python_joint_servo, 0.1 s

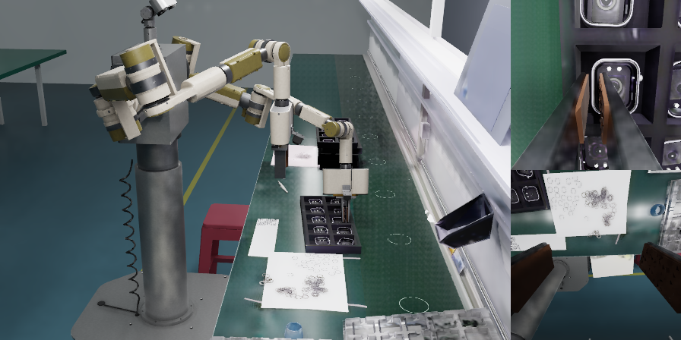R joints 20 37 -107 -75 -102 -123, 436 -379 342, 2 -2 -100, -3 -100 2, 84. L joints 16 102 -27 -92 67 49, 631 12 27, 3 -28 -96, -100 -8 -1, 9. Camera 516 -1839 869, -10 93 -34, 99 10 0
right.servo_j([0.352, 0.640, -1.865, -1.306, -1.777, -2.153])
right.gripper.move(0.084)
left.servo_j([0.273, 1.781, -0.478, -1.608, 1.161, 0.847])
left.gripper.move(0.009)

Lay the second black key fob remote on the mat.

right.servo_j([0.351, 0.647, -1.862, -1.306, -1.776, -2.150])
left.servo_j([0.268, 1.763, -0.515, -1.602, 1.164, 0.824])
left.gripper.move(0.008)
